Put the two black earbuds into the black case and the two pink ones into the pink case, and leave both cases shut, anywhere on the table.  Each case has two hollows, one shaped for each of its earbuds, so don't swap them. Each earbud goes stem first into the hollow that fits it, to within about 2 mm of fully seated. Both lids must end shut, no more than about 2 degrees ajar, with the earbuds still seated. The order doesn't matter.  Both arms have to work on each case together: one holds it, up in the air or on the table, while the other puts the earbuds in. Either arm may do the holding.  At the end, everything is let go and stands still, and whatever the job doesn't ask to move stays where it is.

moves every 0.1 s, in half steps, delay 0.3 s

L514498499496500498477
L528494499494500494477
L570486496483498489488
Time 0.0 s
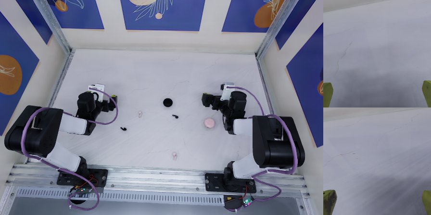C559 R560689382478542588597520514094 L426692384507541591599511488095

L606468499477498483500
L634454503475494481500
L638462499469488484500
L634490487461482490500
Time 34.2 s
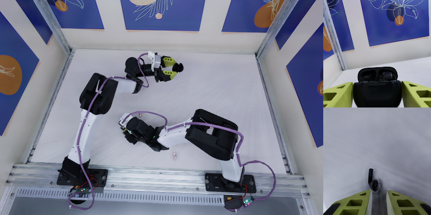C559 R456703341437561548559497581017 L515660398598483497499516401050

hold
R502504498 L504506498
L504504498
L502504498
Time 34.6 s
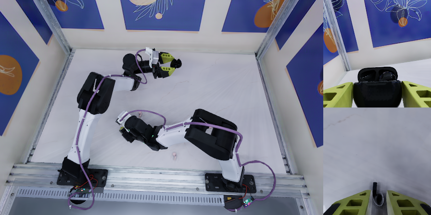C559 R452700342434557549559499581017 L513657401598482498501516401050

L502504498
L502504498
L502504498
L502504498
L502504498
hold
R500508500500496500525
R500514500500494500525
R500520502500494500512
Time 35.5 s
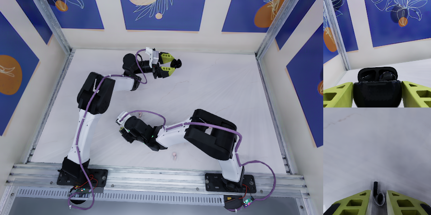C559 R452700342434557549559499581017 L513657401598483498501515401050

R502526504
R504528506
R504520506
R506520506
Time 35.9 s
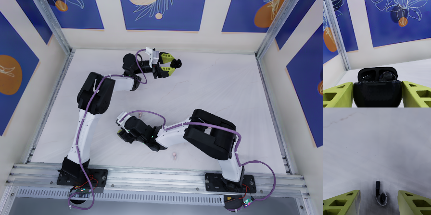C559 R452701341433558547558500582041 L513657401598483498501515401050

R506522506
R508526506
R510524505
R512518505
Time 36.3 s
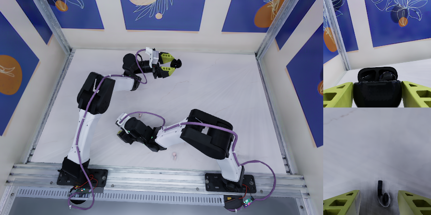C559 R451703341433557547557501582041 L513657401598483499501515401050

R512514505
R512514503
R512516503
R512516503
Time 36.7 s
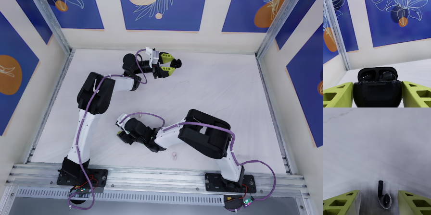C559 R451704341433557547557501582041 L513657401598483499501515401050

R512516501
R512514503
R508508504
R504502506
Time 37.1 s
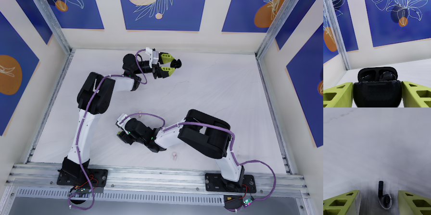C559 R451705341432557547557500582041 L513657401598483499501515401050

hold
hold
hold
hold
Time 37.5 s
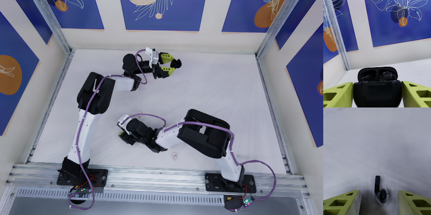C559 R452706341433557547557499582041 L513657401598483499501515401050

R500500500500502498495
R500500500500502498495
R500500500500502498492
R500500498500500500492
R500500498500500500492
R500502498500500500492
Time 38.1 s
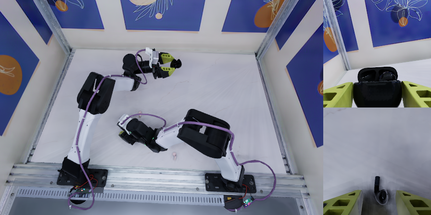C559 R452706341433557547557499582035 L513657401598483499501515401050

R500502498500500500492
R500500498500500500492
R500500500500500500492
R500500500500500500492
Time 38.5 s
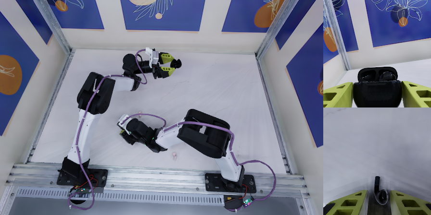C559 R452706341433557547557499582023 L513657401598483499501515401050

R500500500500500500493
R500500500500500500494
R500500500500500500495
R500500500500500500495
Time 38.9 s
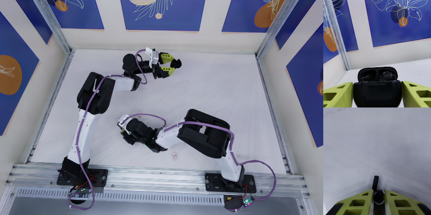C559 R452706341433557547557499582012 L513657401598483499501515401050

R500500500500500500506
R500492500
R500484500
R510458499494502498500
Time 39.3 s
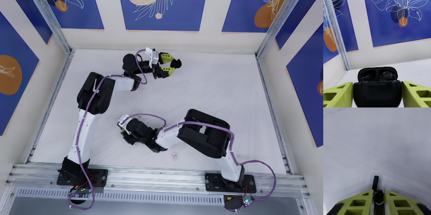C559 R452706341433557547557499582012 L513657401598483499501515401050

R518432497490502497500
R546400492474506493500
R568372493460510496500
R592360493444516497500 L502504494498502502500
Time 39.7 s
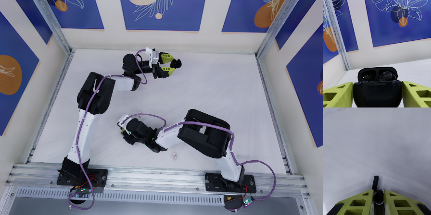C559 R453706341433558546557499582012 L513657401598483499501515401050

R605368487434518493500 L503508486
R625392472421518486500 L510526453496508506500
R638414455413516480500 L516536421496514508500
R653432442403514479500 L522538381501522510500
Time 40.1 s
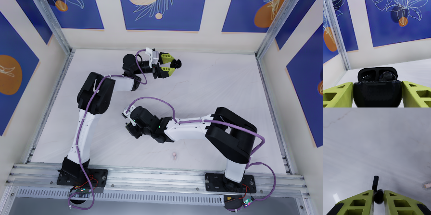C559 R462689342437567540561511578012 L513658401599483499501515401050

R661436434399514479500 L526526352506528508500
R668444425395516481500 L518516339512532507500
R668448415393516483500 L508514337514534505500
R660460410393514485500 L494516342514534505500
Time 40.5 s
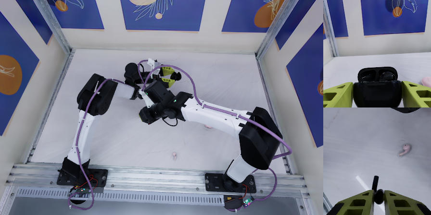C559 R481676344445581519571533562012 L514671390599490497497503400050

R649468406397510487500 L488518346512532503500
R610482412413502490500 L483512357512532501500
R580486416428498494500 L481506365512530499500
R542476428450496499500 L478498383512528499500
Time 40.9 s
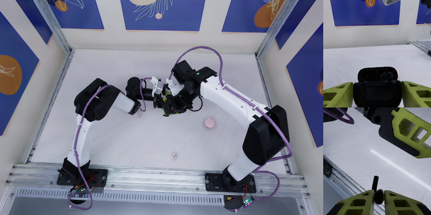C559 R506671343451587489581549532012 L515678365598496483483498401050

R519466443468494504500 L479494395514526497500
R504468458478496505500 L482490415514522495500
R498474466482498505500 L482490429512520495500
R493488472482500503500 L487488449512516495500
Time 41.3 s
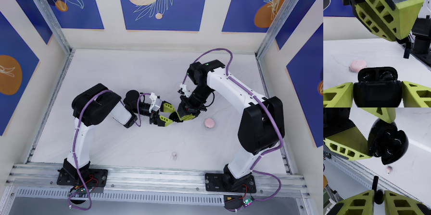C559 R517673338455583467584551515012 L512683347596499473473495404050

R485498477484500503500 L492482462512514493500
R483502479484500503500 L497480474512512493500
R483502481486500503500 L499482478510512493500
R487496477486500503500 L499482480510512495500
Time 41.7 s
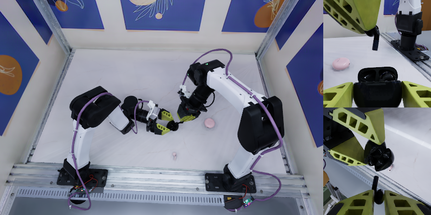C559 R517673337455582464584553515012 L509685337595501468468495405050

R491490474486502503500 L499482480510512495500
R495488472486502503500 L499484480508512496500
R495488472486502501500 L499486482506512496500
R496488470486502501500 L499490484504510498500
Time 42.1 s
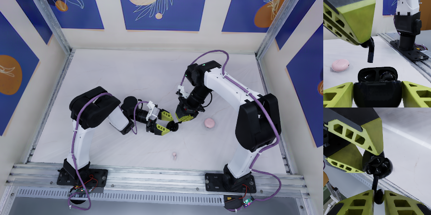C559 R516675338455582464583553516012 L509684336595500467467497406050

R496488470486502501500 L499492490504506498500
R499488472486500501500 L500492496
R501488476488500501500
R503490480490500499500
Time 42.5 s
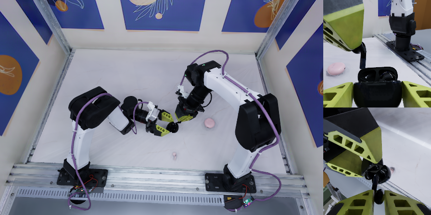C559 R515675337454581464583553515012 L509683334593500463463499407050

R505492484494500498500
R503494490
R504496496
R502498498
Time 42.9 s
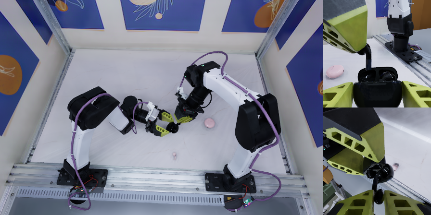C559 R515674335454579460583555512012 L509682334593500462462500407050

hold
hold
hold
hold
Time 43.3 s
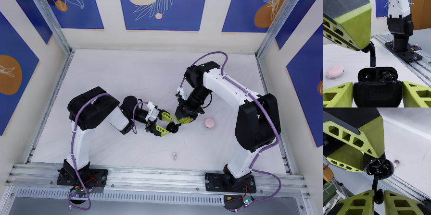C559 R515674334454579459583554511012 L509682334593500462462500407050

hold
R496498506498496508500
R492500508495494516500
R491502512493492520500
R489510513493494516500
R489518519495496510500
R489516519496498506500
R491514518
R493512518
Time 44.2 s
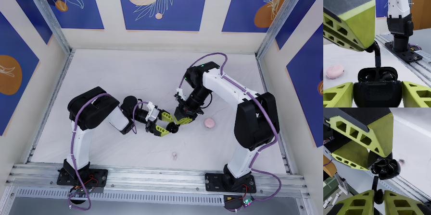C559 R514674333451574455579560512012 L509682334593500462462500407050

R495510518
R495510518
R495512518
R495508518
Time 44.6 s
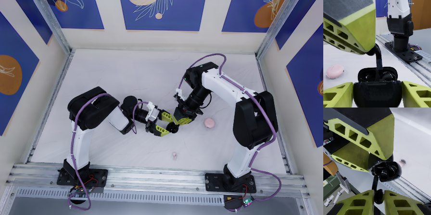C559 R513674333450573454579561512012 L509682334593500462462500407050

R497504516
R499498512
R500500508
R500500506
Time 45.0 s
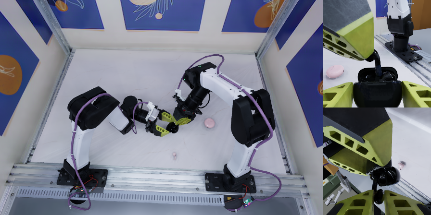C559 R513676334450573453578561511012 L509682334593500462462500407050

R498502504
R498502504
hold
hold
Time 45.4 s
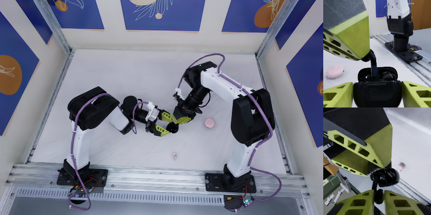C559 R513676335449572453578562512012 L509682334593500462462500407050

hold
hold
hold
hold
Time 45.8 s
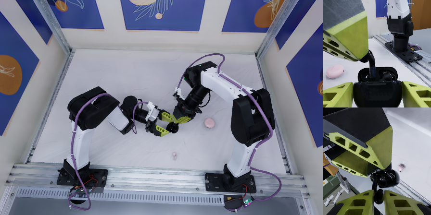C559 R513676335449573454577562512012 L509682334593500462462500407050

hold
R500502500498502500500
R498504502
R498504502496502500500
R496506502
R496504502
R494502502
R494502502
R494500500
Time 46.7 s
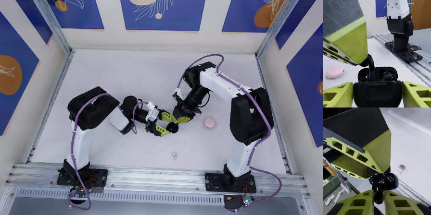C559 R512677336449572453577562511012 L509682334593500462462500407050

R496500500
hold
hold
R496498498
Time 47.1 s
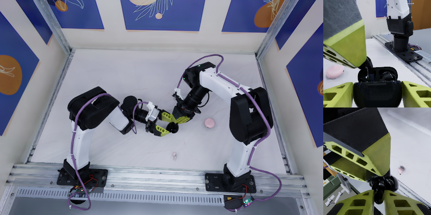C559 R512677336449572453577563511012 L509682334593500462462500407050

hold
hold
R498502500
R496504498498500500500
R492510500
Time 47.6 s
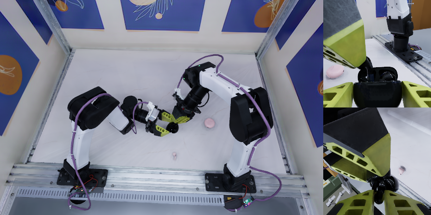C559 R512677336448572454577562510012 L509682334593500462462500407050

R488512501
R490510499
R490510499
R488510501
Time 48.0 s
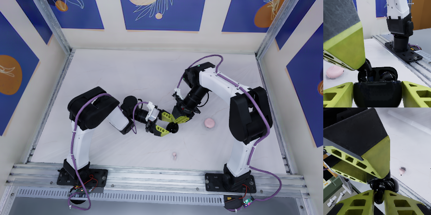C559 R511678337448572453578562509012 L509682334593500462462500407050

R490510501
R490510501
R492508500
R492508502
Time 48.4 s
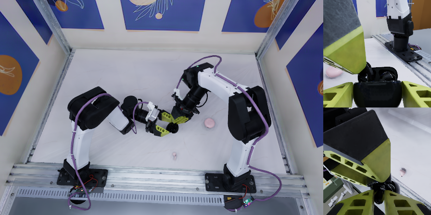C559 R511679337448571453578562508012 L509682334593500462462499407050

R492508502
R492508502
R492508502
R494508502
R494506502
R496506500
R496506502
R496506502
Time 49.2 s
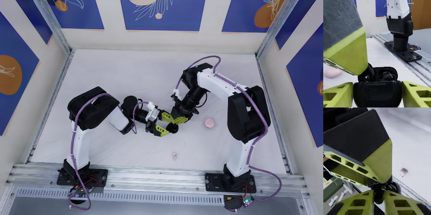C559 R510679336448571452578562508012 L509683334592500462462499408050

R498506502
R498506502
R498506502
R498504502
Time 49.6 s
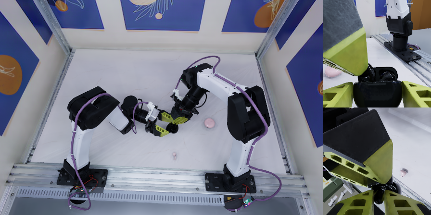C559 R510679336448571452578562508012 L508683334592500462462499408050

R498504502
R498504502
R498504502
R498504502
R498504502
R498504502500500502514
R498504502500500502505
hold
R506502496
R502500496
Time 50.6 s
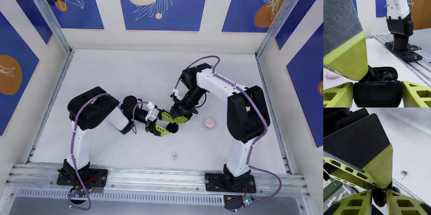C559 R509679337448571453577563510019 L508682334593500462462500407050

R502500496
R502500496
R504498496
R506494494
R518482491
R527470487
R537444482508496504500 L498488500500498498500
R547418476516492507500 L496478500
R549388471539482512500 L492452498498496496500
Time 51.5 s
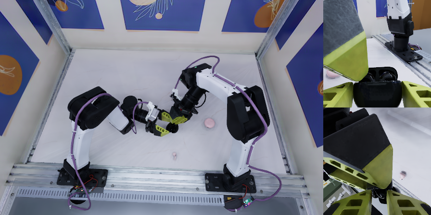C559 R509680337448572453578562510017 L509682334593500462462500407050

R550368467557474517500 L486432499492494496500
R548362465571466518500 L480418497488490497500
R546370468577464518500 L476420495482488499500
R544386470579462516500 L474430495478488501500
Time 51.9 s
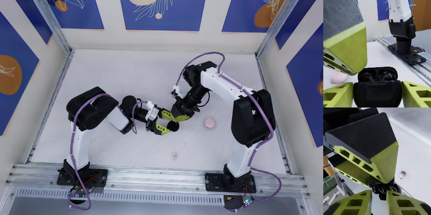C559 R511673337445574460572566522017 L509677335593497464464506407050

R545400472581462514500 L474434501476486503500
R539410476585462516500 L474440503474486503500
R535416480587462518500 L476444507472486505500
R533430484583464518500 L480458509468486508500
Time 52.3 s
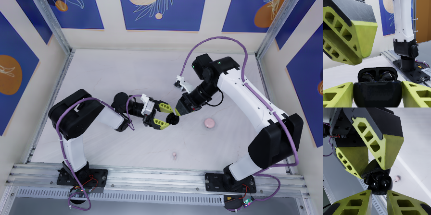C559 R513655335440577480556559558017 L508660334594490469470512405050

R531446486577468514500 L483470513467488512500
R527460489567472513500 L485484515467488514500
R526464493561476513500 L487494517467490514500
R520472493553482511500 L491504518467490516500
